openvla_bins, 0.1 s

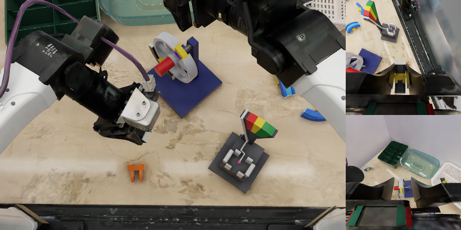R 13 -205 596, -61 -56 56, 77 -58 26, 54. L -56 33 663, 71 52 47, -39 85 -36, 30. Camera 848, -1 -33 -94

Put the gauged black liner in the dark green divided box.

125 130 137 125 133 125 161 122 119 132 127 129 123 46
